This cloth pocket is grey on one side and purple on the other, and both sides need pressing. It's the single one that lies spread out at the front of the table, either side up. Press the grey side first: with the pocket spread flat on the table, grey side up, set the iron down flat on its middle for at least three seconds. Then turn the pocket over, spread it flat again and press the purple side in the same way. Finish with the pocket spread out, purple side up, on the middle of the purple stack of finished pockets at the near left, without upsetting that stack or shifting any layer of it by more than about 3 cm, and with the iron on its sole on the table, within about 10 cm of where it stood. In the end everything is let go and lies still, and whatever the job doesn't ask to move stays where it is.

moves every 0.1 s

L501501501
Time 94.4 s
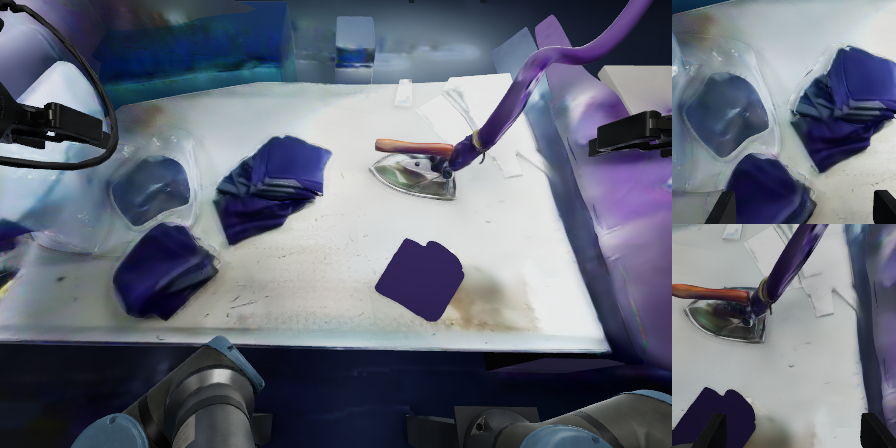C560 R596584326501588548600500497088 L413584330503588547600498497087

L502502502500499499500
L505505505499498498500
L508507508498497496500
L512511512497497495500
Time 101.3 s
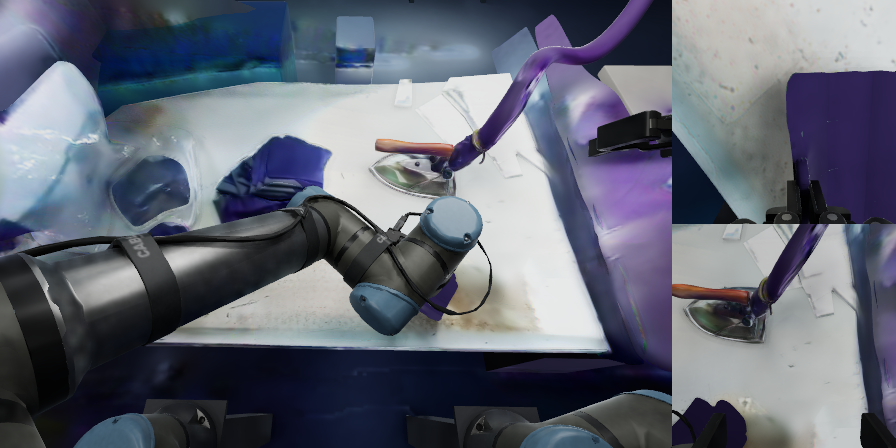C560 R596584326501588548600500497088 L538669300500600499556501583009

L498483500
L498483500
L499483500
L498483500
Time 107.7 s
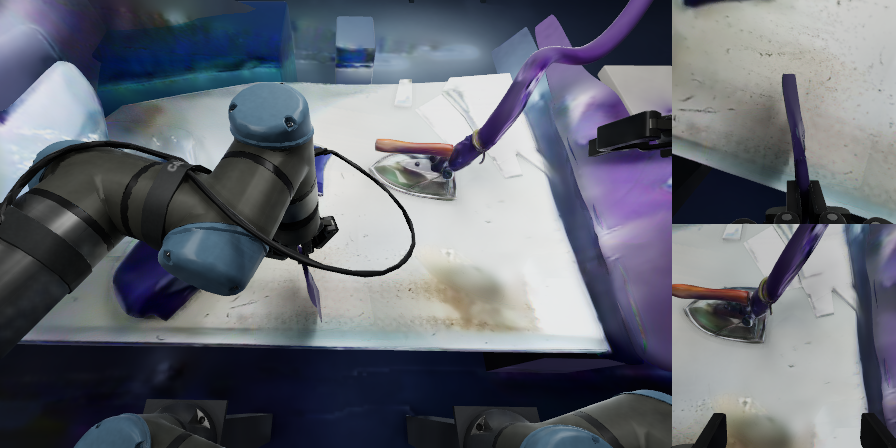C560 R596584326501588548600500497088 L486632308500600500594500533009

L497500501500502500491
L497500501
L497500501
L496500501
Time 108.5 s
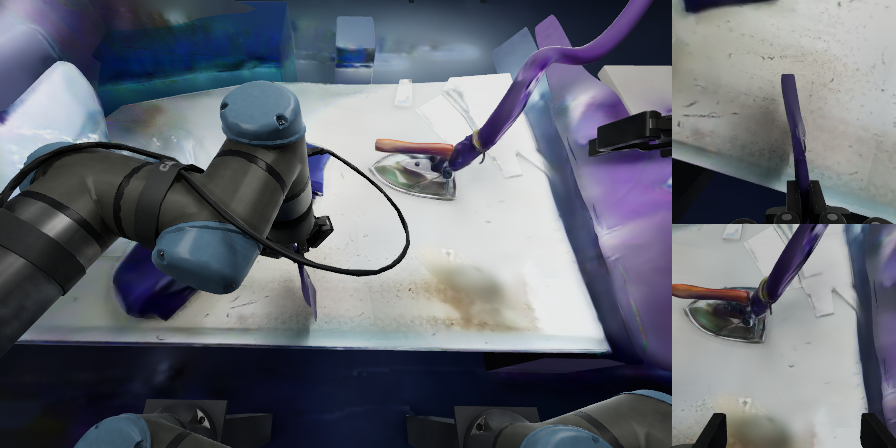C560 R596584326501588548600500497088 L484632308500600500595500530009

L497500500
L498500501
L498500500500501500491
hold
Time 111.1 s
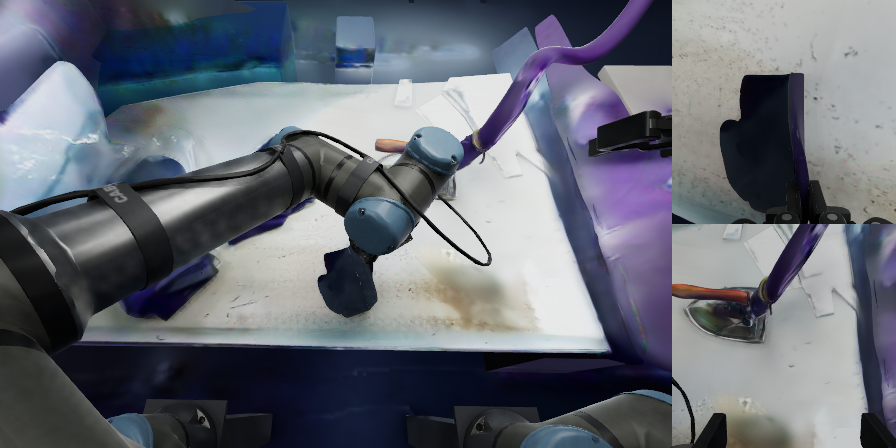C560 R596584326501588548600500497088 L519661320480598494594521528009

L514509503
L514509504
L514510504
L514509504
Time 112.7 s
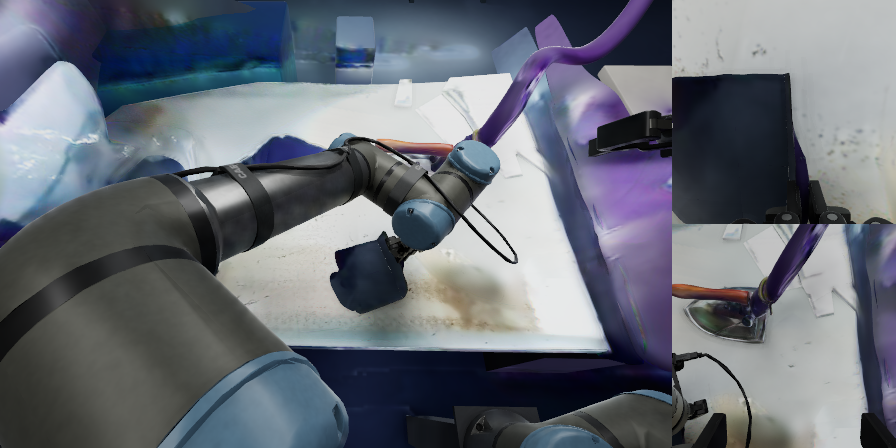C560 R596584326501588548600500497088 L537673325480598494594521528009

L514509503
L514509503
L514509503
L513508503
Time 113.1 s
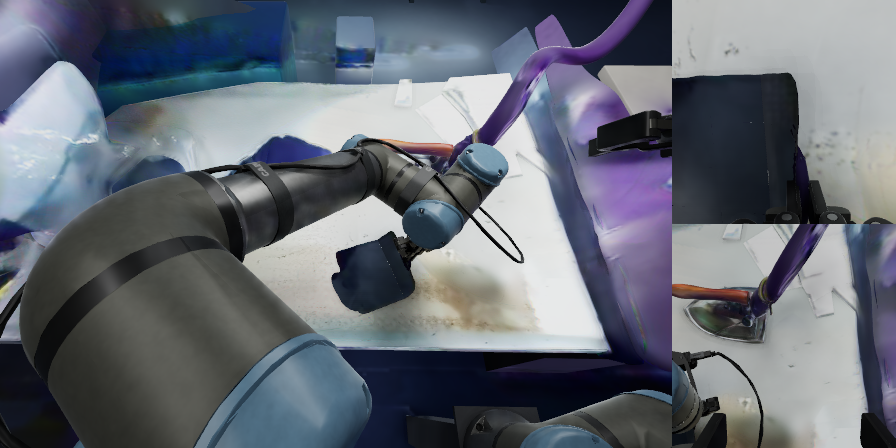C560 R596584326501588548600500497088 L543677327480598494594521528009

L510506502
L508505502
L508505502
L509506502
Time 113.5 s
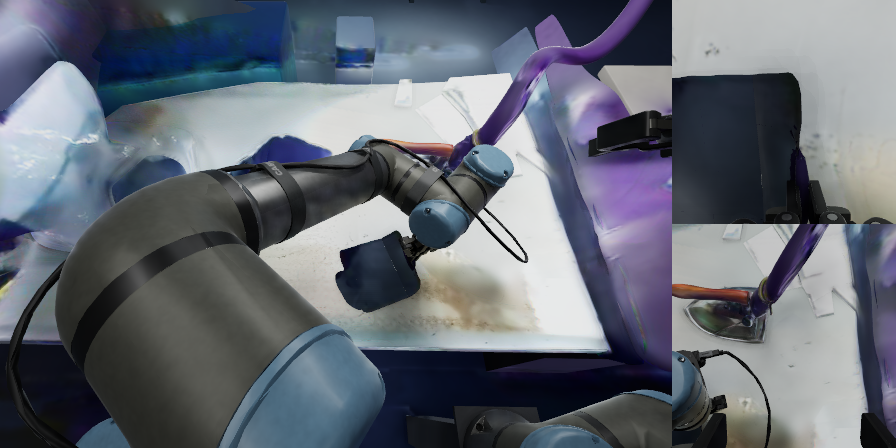C560 R596584326501588548600500497088 L546678328480598494594521528009

L508505502
L507505501
L505503500
L503502500500500500521
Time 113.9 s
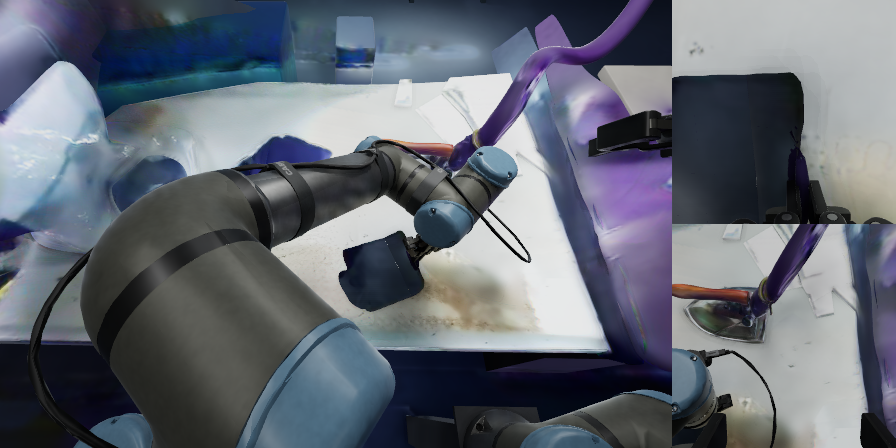C560 R596584326501588548600500497088 L548680328480598494594521528009

L501501500500500500521
L500501500500500500521
L500501499500500500512
L503496500
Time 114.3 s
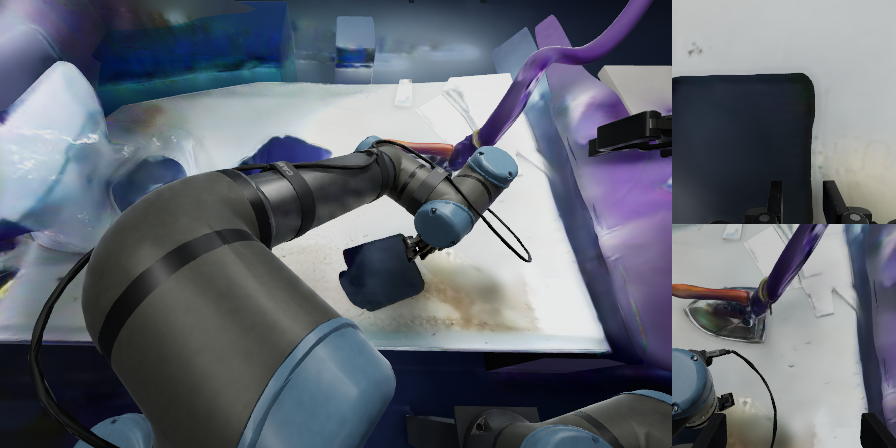C560 R596584326501588548600500497088 L548680328480598494594521528029

L505490501
L507485502
L507485502
L505489501
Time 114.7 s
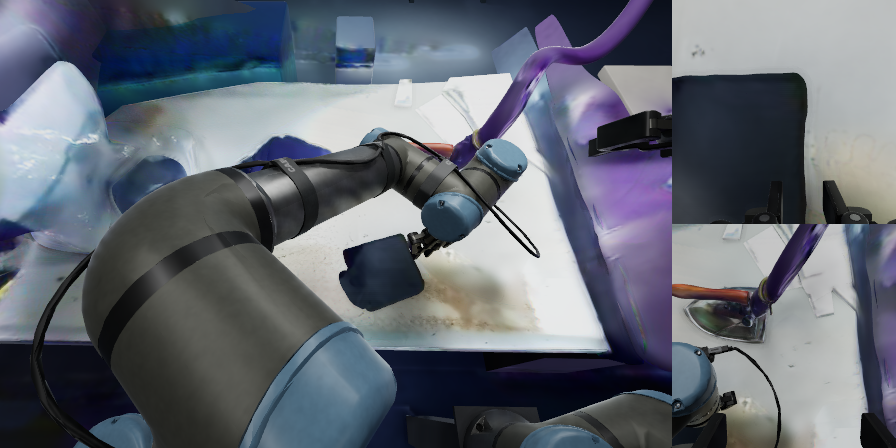C560 R596584326501588548600500497088 L550676329479598494594522528029

L502494501
L500498500
hold
hold
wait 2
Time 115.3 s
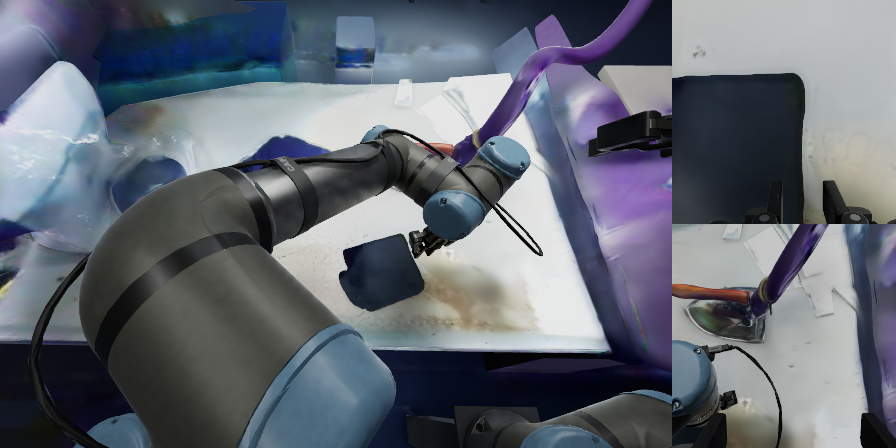C560 R596584326501588548600500497088 L550675329480598494594521528029

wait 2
L496498502
L485493507499501498500
L468487515499502497500
L449481521498503496500
L434477523499504496500
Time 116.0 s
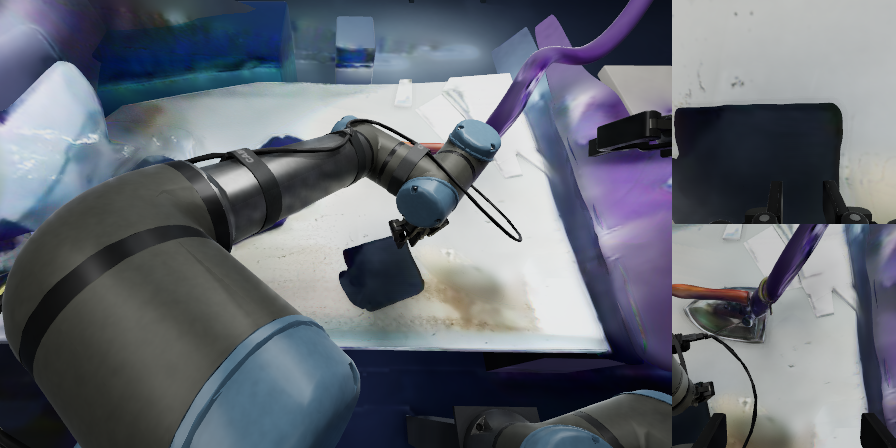C560 R596584326501588548600500497088 L537670334483598493595518525029

L422474522499506495500
L413473517499507494500
L406475511499507494500
L403478502500507493500
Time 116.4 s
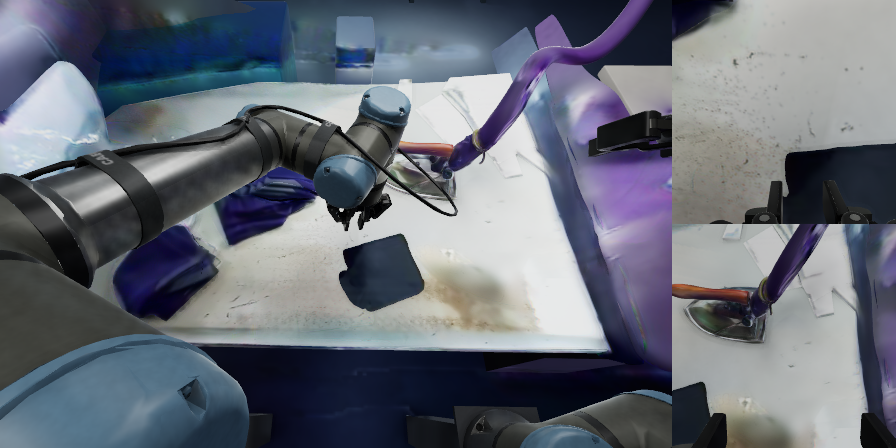C560 R596584326501588548600500497088 L505660340490599493598511516029

L405482494501507494500
L410486485502508494500
L418491479502508495500
L427496475503507496500
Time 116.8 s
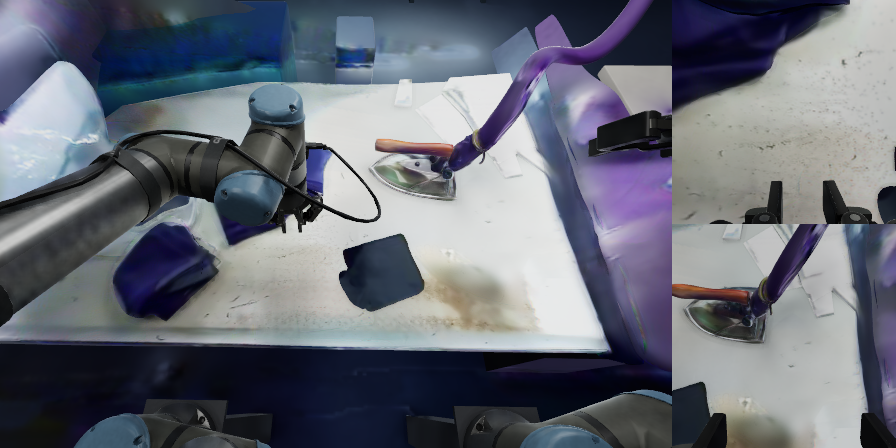C560 R596584326501588548600500497088 L473656334496600496600504507029

L437500474503506497500
L448502474503506497500
L460503476502505498500
L472504481501504498500
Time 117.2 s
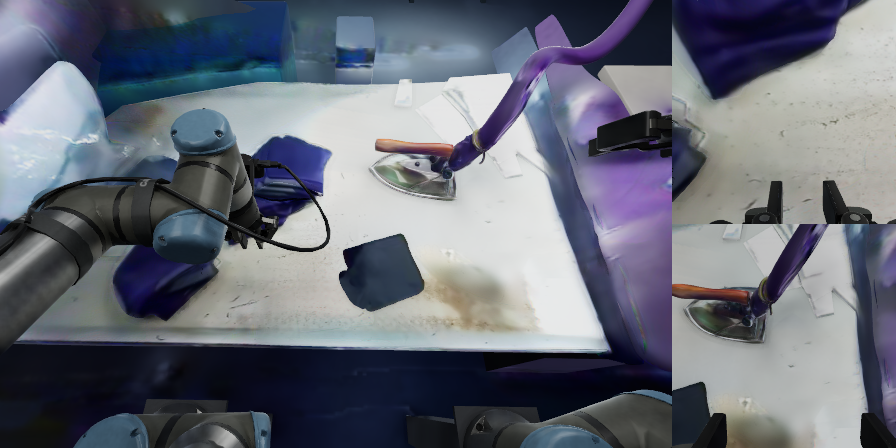C560 R596584326501588548600500497088 L456656326499600499600501500029

L484503488
L493502495
hold
hold
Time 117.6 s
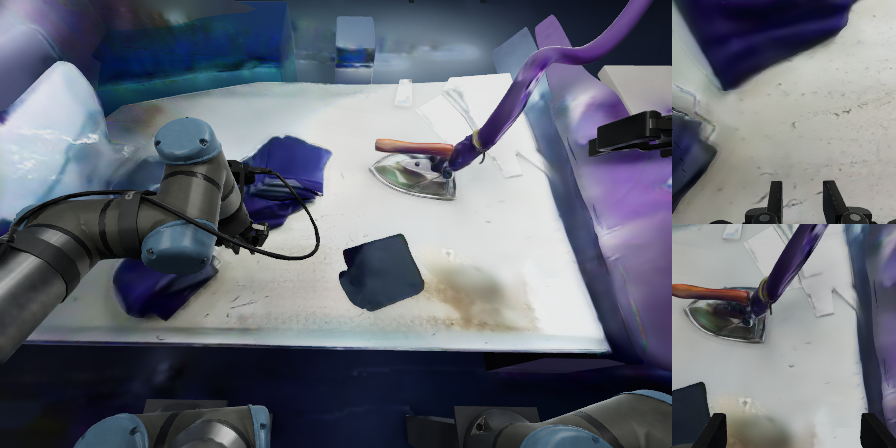C560 R596584326501588548600500497088 L452657323500600499600500499029

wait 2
R499500502500499500500
R496501508499496498500
R492502517497492496500
R488504527495487494500
R484507535493483492500
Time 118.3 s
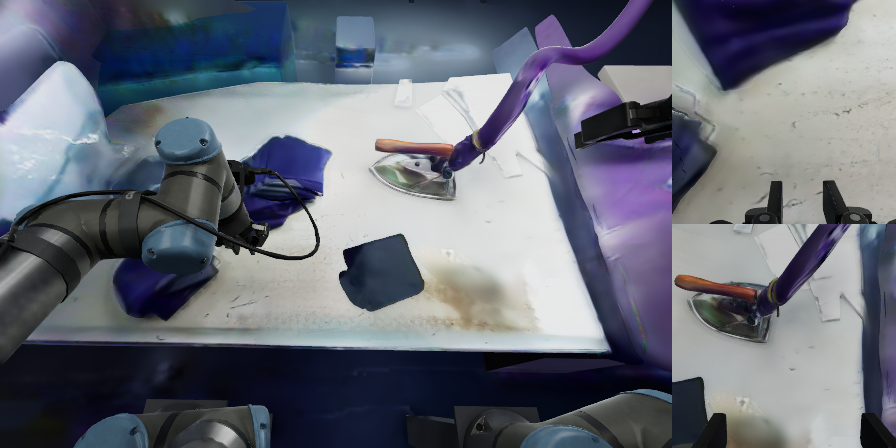C560 R593585333501590544599495509088 L452657323500600499600500499029

R480511543492479491500
R476516549492476490500
R473522554491474490500
R470528558490472491500
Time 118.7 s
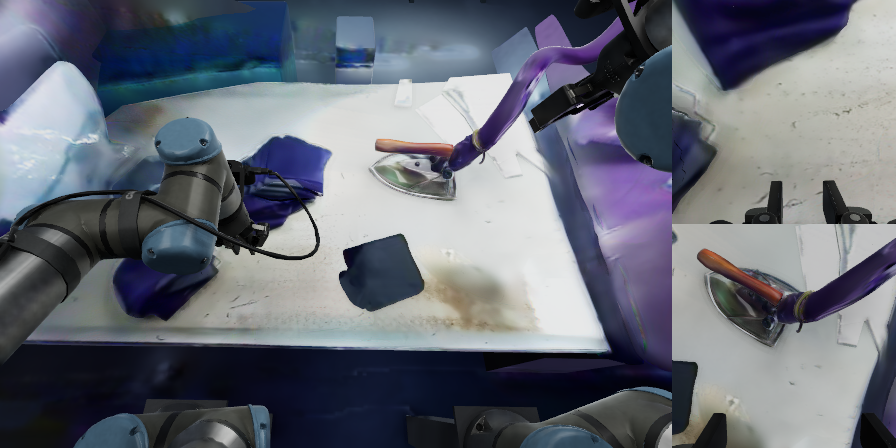C560 R584591351500594534591485539088 L452657323500600499600500499029

R468534561489470491500
R467541560489468492500
R466547559489468492500
R467552557489469493500
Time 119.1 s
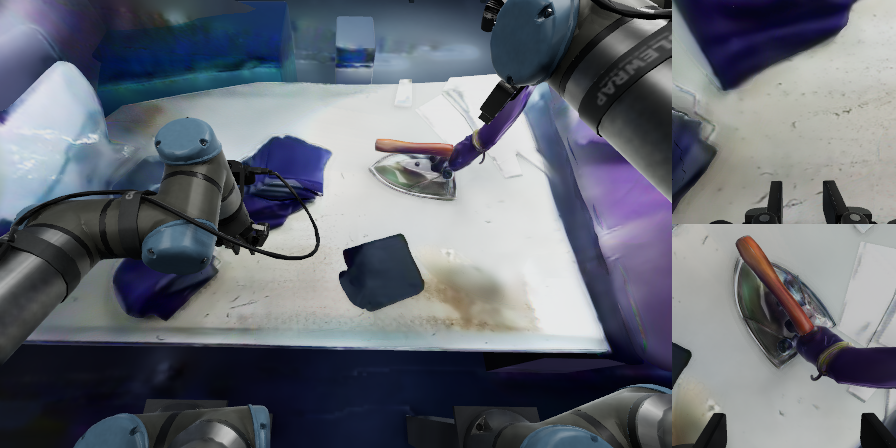C560 R572606372499598521567485573088 L452657323500600499600500499029

R468556554490470494500
R470559548490471496500
R472559542491473497500
R475556536491475498500
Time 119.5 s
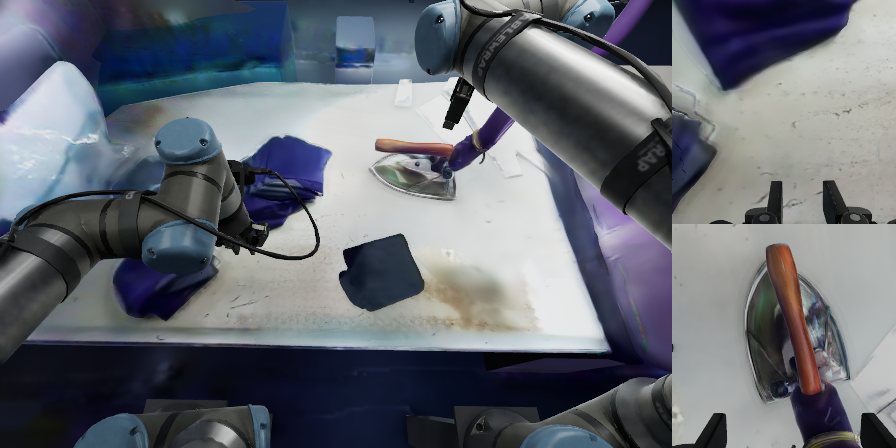C560 R563625388499600509540492591088 L452657323500600499600500499029

R479551530492479498500
R483543523494483499500
R487533516495487499500
R491520510497492500500
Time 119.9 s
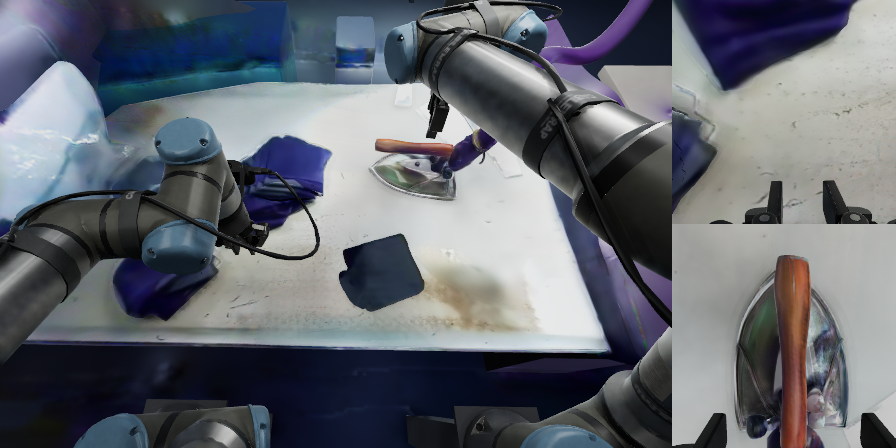C560 R556642397500600500516500599088 L452657323500600499600500499029

R495509505499496500500
R498503501
hold
hold
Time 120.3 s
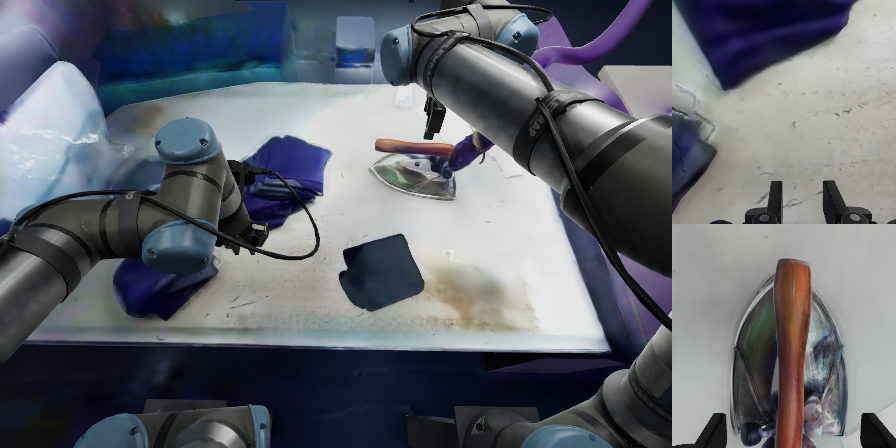C560 R555644398500600500514500599088 L452657323500600499600500499029

hold
R503514501
R509546501
R516576498500501500500
R517573495
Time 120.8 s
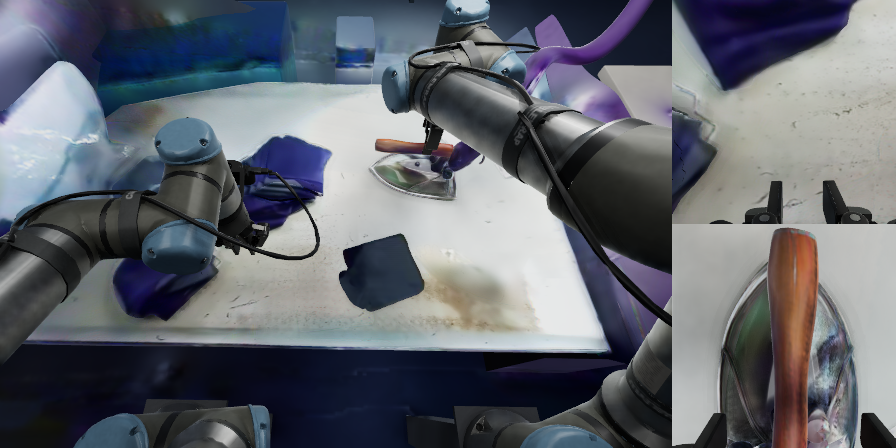C560 R559660398500600500514500599088 L452657323500600499600500499029

R510540496
R504512499
R501502500
hold
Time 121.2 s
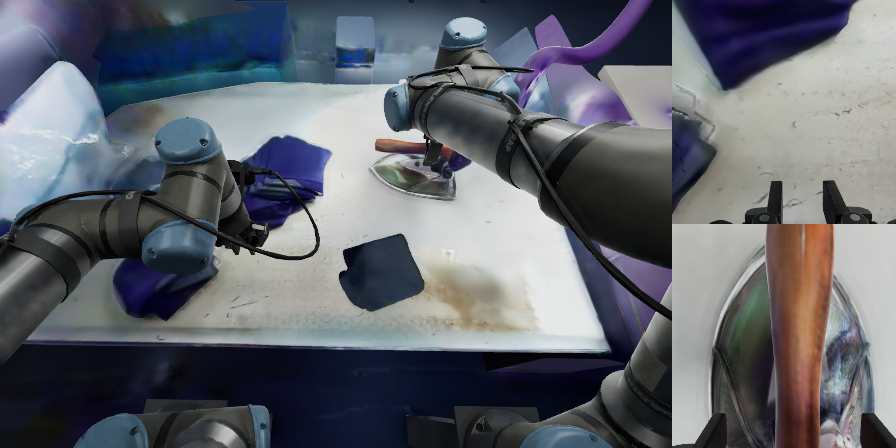C560 R560667397500600500515500599088 L452657323500600499600500499029

hold
hold
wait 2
R500500500500501500460
R500500500500501500460
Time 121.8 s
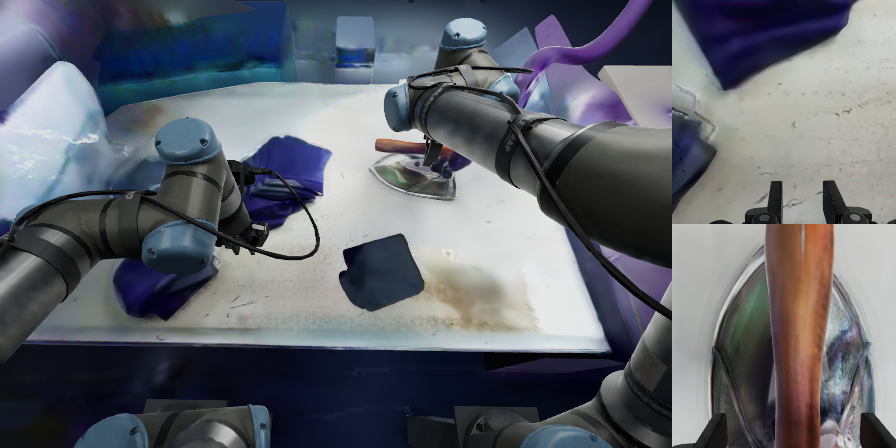C560 R560667397500600500515500599080 L452657323500600499600500499029

R500500500500500500460
R500500500500500500460
R500500500500500500460
R500500500500500500460
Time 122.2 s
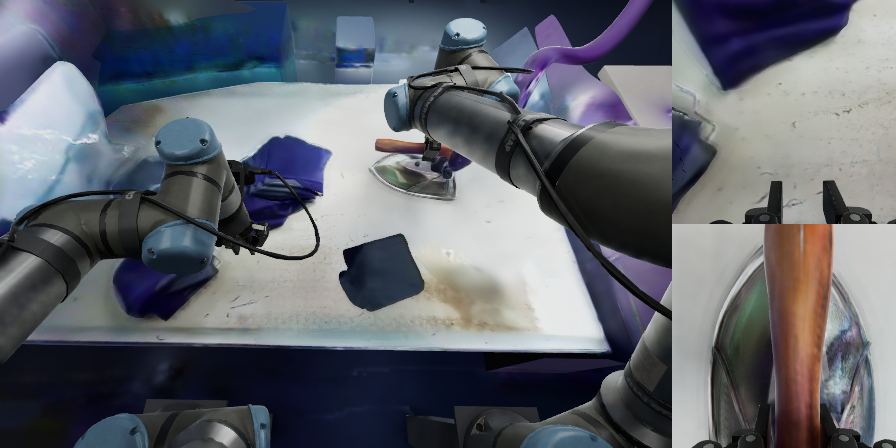C560 R560667397500600500515500599033 L452657323500600499600500499029

R500500500500500500468
R500500500499500500470
R500500500499500500470
R500500500500500500470
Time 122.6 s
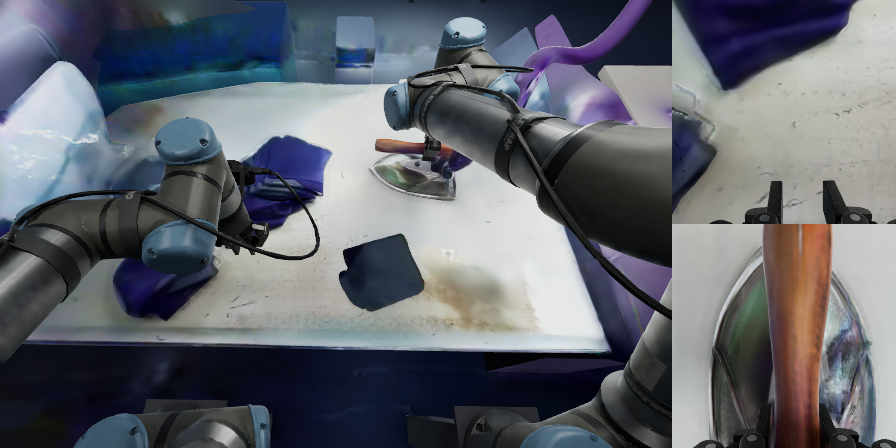C560 R560667397500600499515501599031 L452657323500600499600500499029

hold
hold
R500494500
R500488500
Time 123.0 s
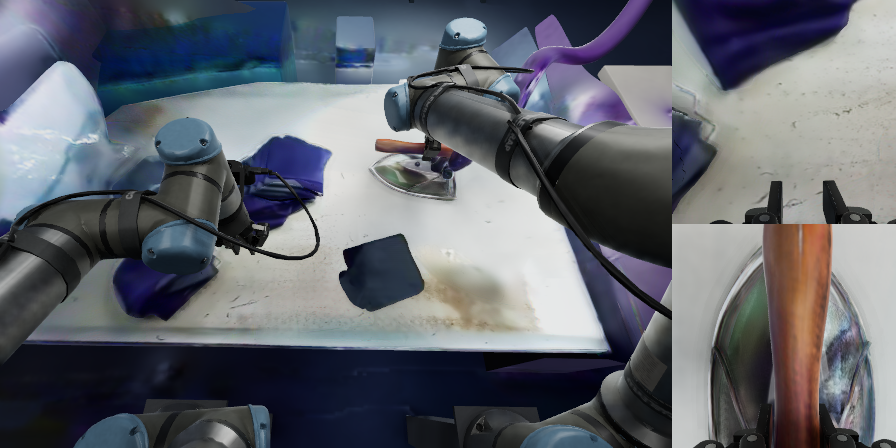C560 R560667397500600499515501599031 L452657323500600499600500499029

R500482500
R499479502
R499484502
R499491502
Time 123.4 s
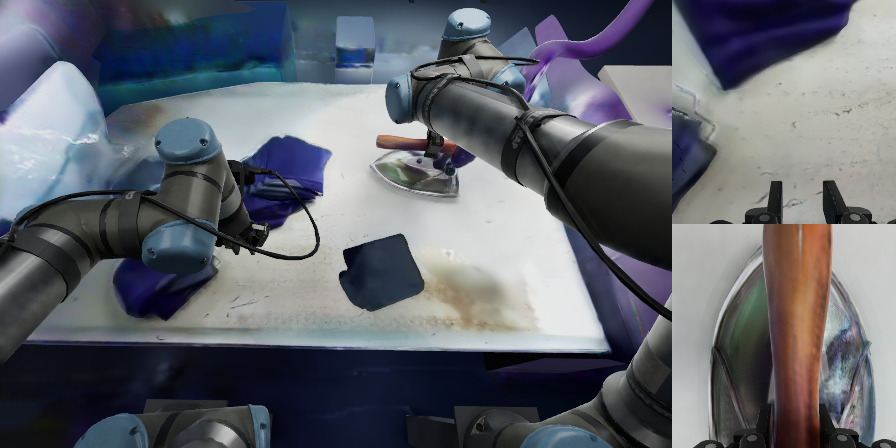C560 R561663396500600499515501599031 L452657323500600499600500499029

R498494503
R498495502
R499495502
R499496501
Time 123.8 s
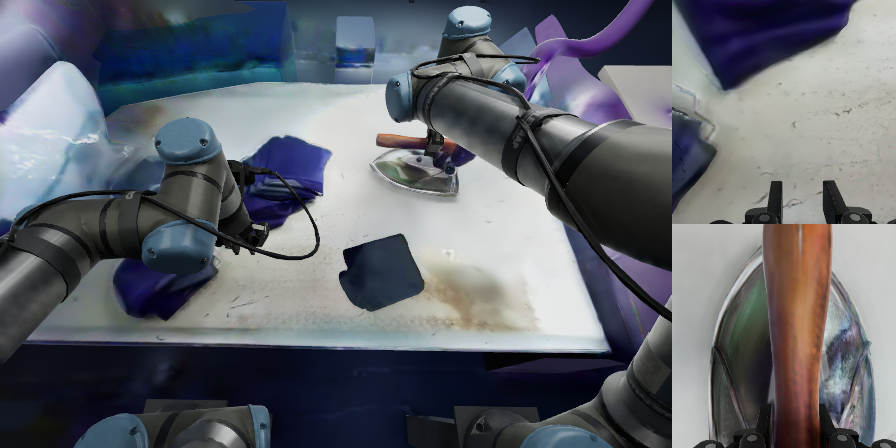C560 R560662397500600500515500599031 L452657323500600499600500499029

R499497501
R499498501
hold
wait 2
R495498495
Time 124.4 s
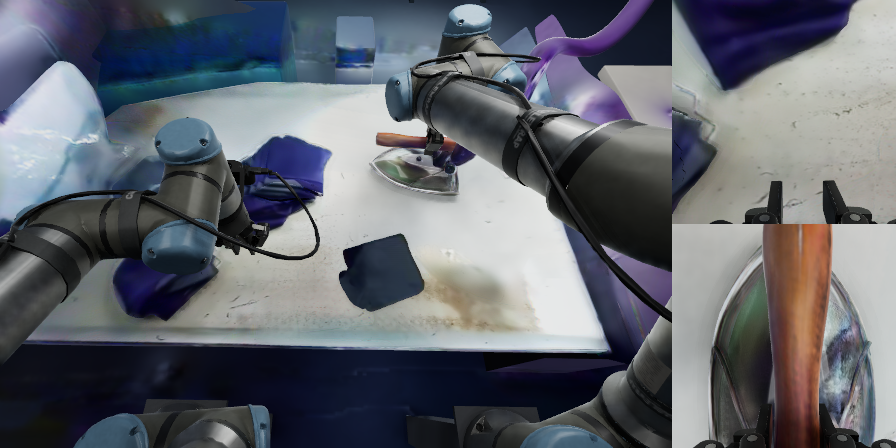C560 R560661397500600500515500599031 L452657323500600499600500499029

R481495480
R463491457
R449488435
R444487417
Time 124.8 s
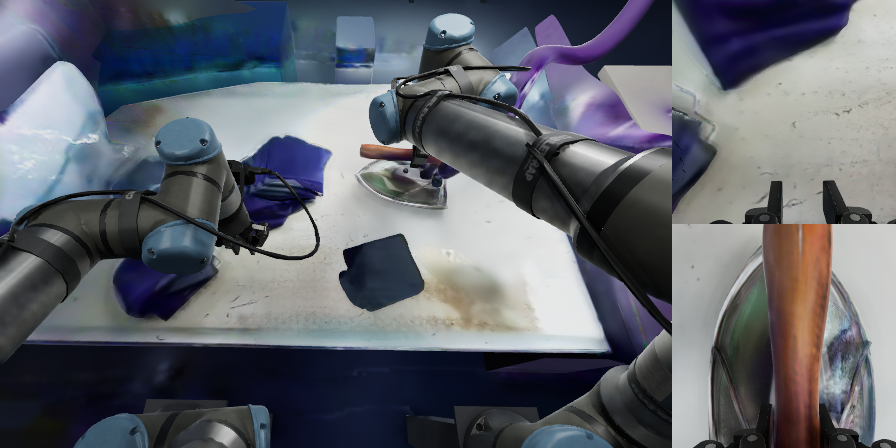C560 R547657380500600500515500599031 L452657323500600499600500499029

R447490404
R455496396
R467501397
R479506404
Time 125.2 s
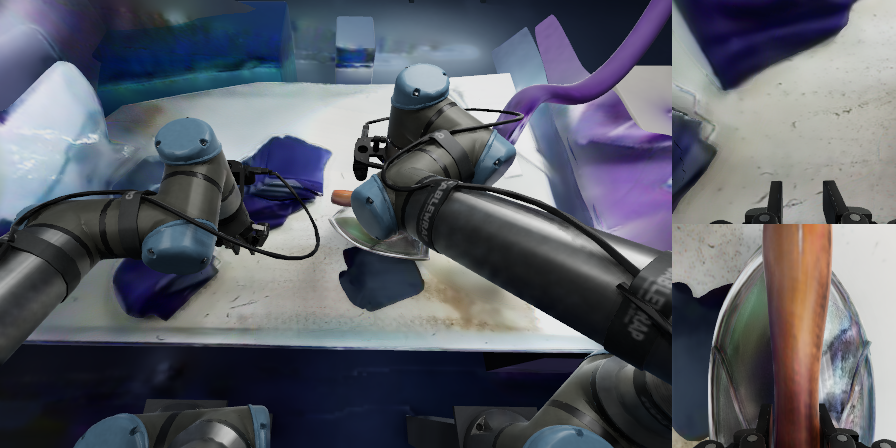C560 R532656344500600500515500599031 L452657323500600499600500499029

R490510418
R496511436
R499508461
R500504483
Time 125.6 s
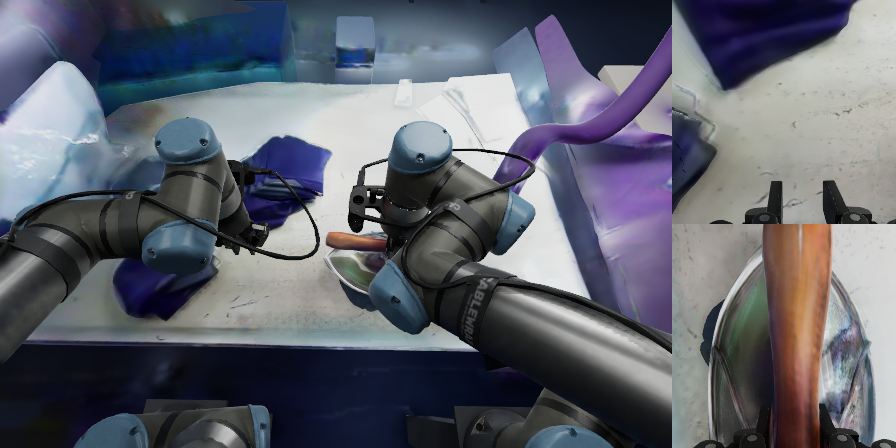C560 R530658323500600500515500599031 L452657323500600499600500499029

R501502496
R501502499
R501502499
R500502500
R500502500
hold
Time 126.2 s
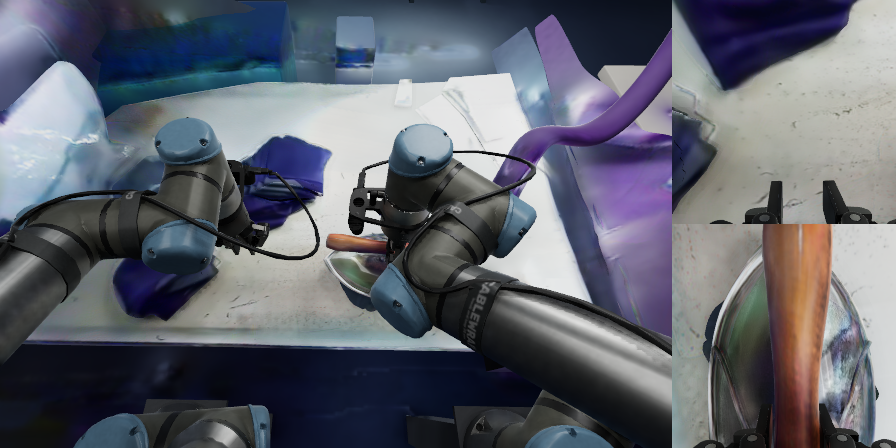C560 R530658322500600500515500599031 L452657323500600499600500499029

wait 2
R500508500
R500520500
R501525499
R501516499
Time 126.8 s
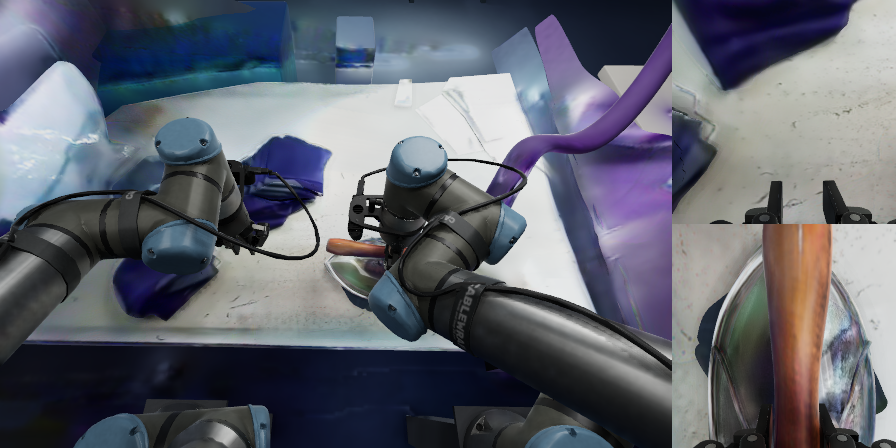C560 R530665322500600500515500599031 L452657323500600499600500499029

R500505500
hold
hold
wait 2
R500500500500500500514
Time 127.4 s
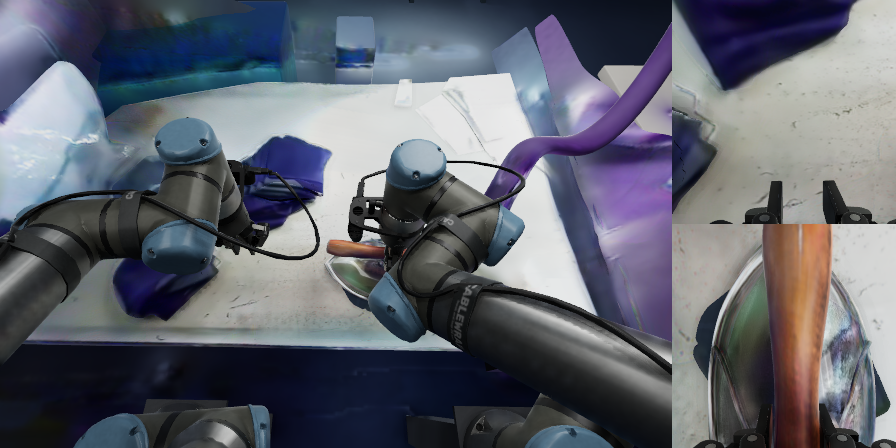C560 R530665322500600500515500599031 L452657323500600499600500499029

R500500500500500500508
R500500500500500500508
hold
R501501499
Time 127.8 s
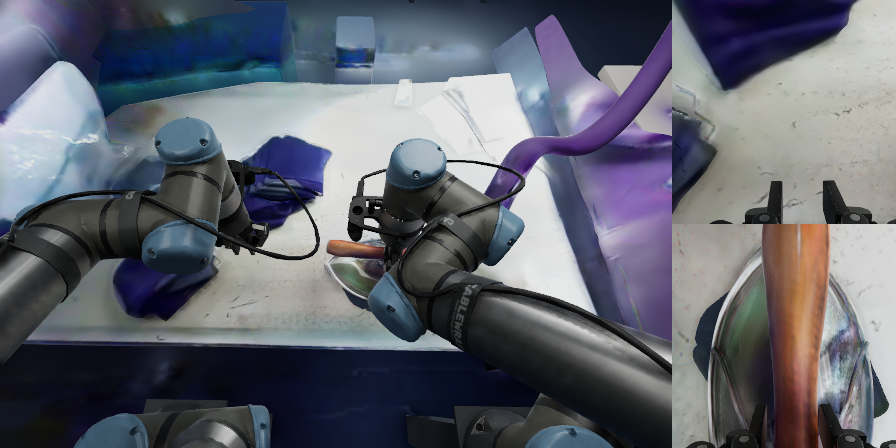C560 R530665322500600500515500599038 L452657323500600499600500499029

R501502499
R501502499
R501502499
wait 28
R500500500500500500461
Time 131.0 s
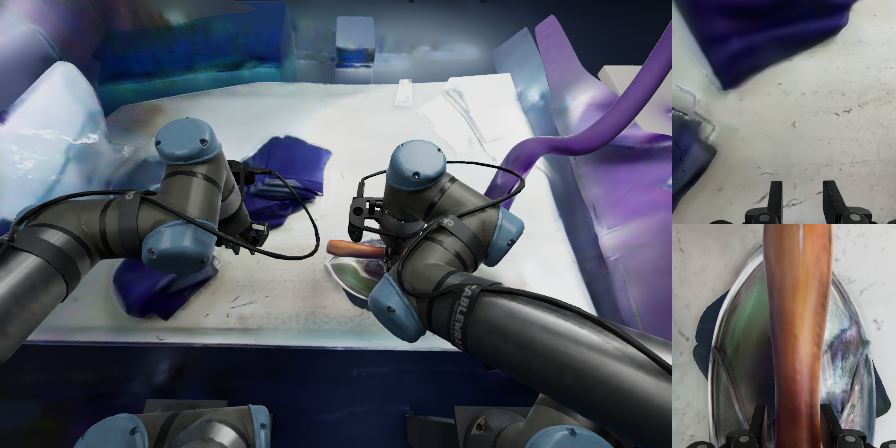C560 R530666322500600500515500599038 L452657323500600499600500499029

R500500500500500500461
R500500500500500500462
R500500500500500500470
R500500500500500500470
R500500500500500500470
R500494500
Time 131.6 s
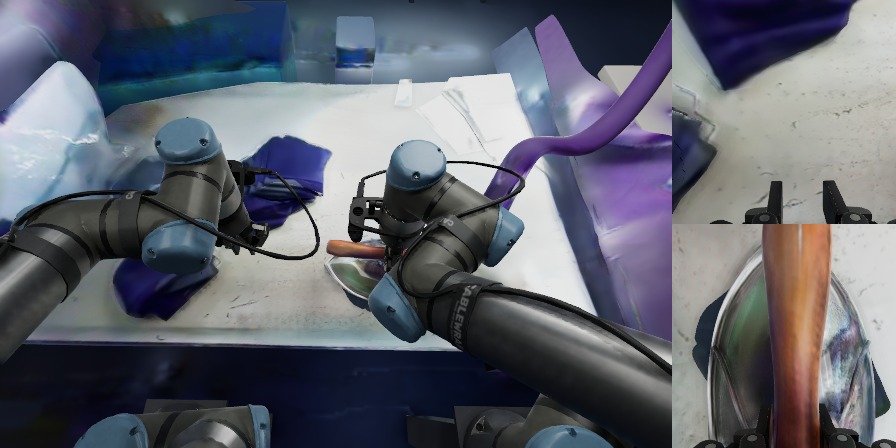C560 R530666322500600500515500599031 L452657323500600499600500499029

R500488500
R500482500
R498481502
R498488502
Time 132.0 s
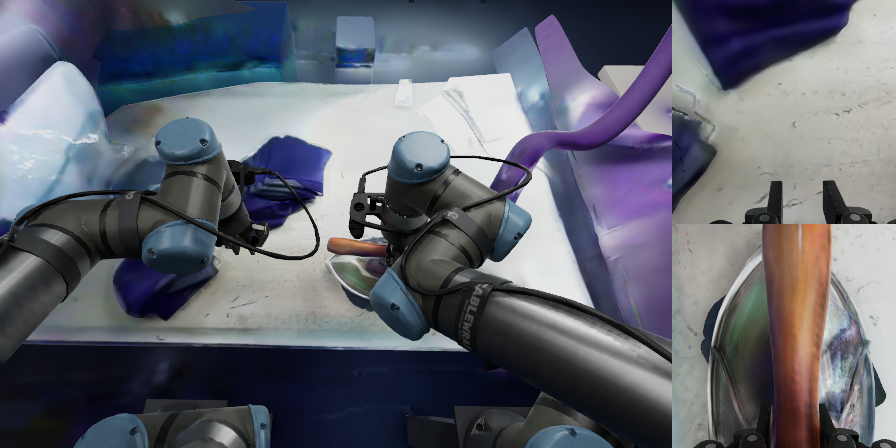C560 R530661322501600499515500599031 L452657323500600499600500499029

R498494502
R498497502
R498497502
R498497502
R499498501
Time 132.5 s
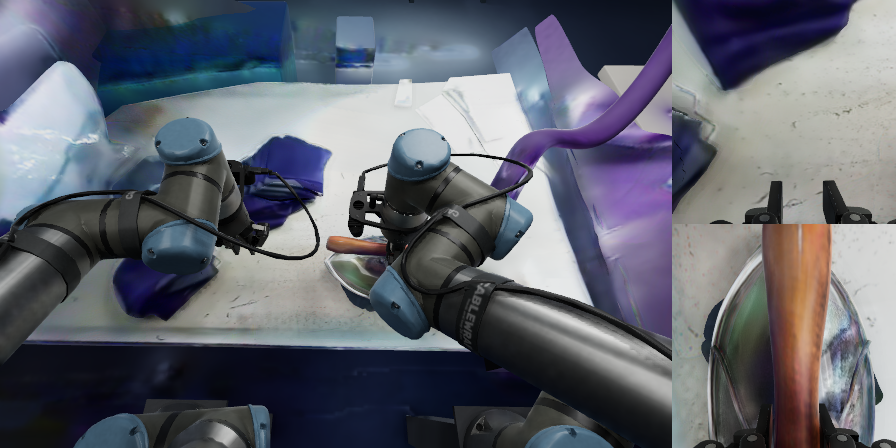C560 R530660322500600500515500599031 L452657323500600499600500499029

R499498501
hold
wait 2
R506500503
R521500512
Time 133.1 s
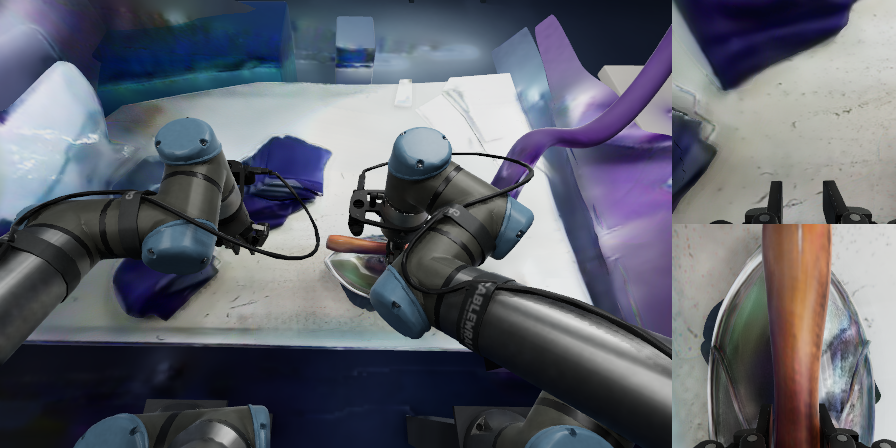C560 R531660323500600500515500599031 L452657323500600499600500499029

R544500523
R567500531
R587501532
R603500528
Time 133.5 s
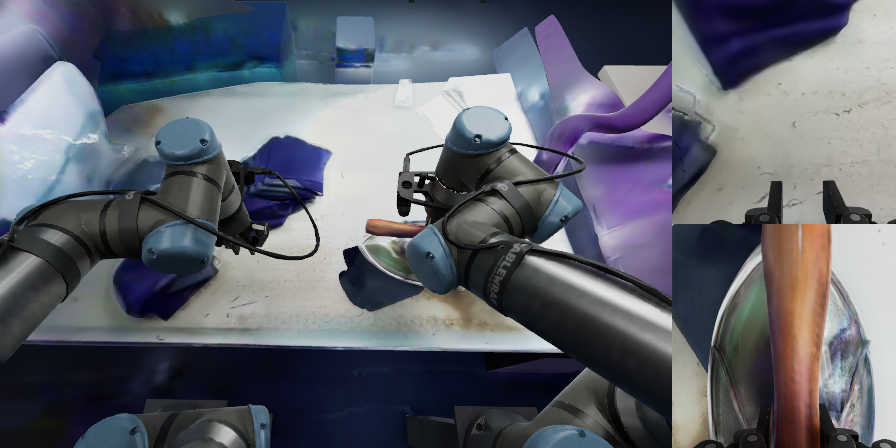C560 R551660332500600500515500599031 L452657323500600499600500499029

R614500520
R618500509
R615501498
R605501488
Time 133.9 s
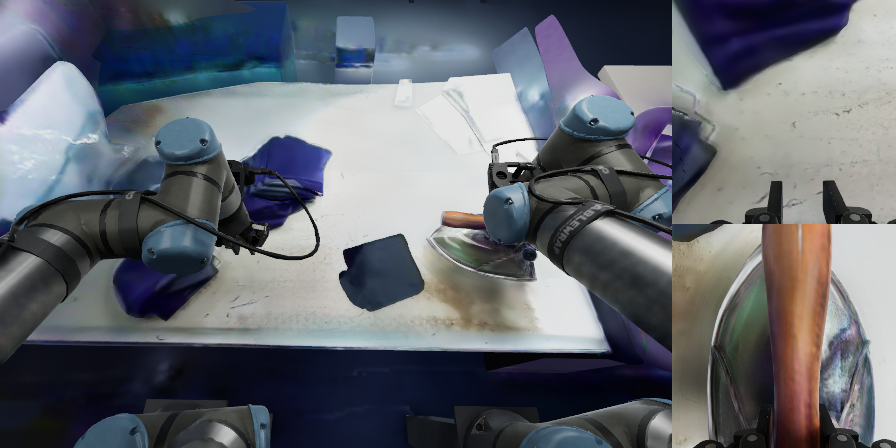C560 R593660336500600500515500599031 L452657323500600499600500499029

R590501483
R569500482
R543500487
R519500493
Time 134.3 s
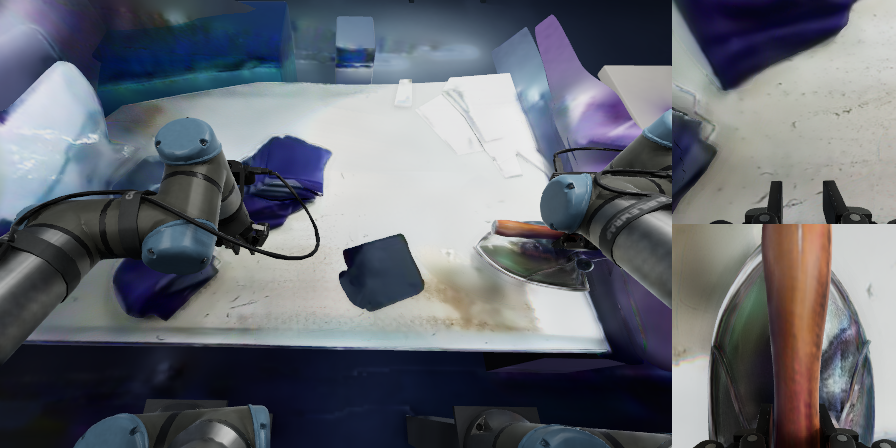C560 R620659331500600500515500599031 L452657323500600499600500499029

R505501498
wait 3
L503500502
L511500508501499500500
L525499516501497500500
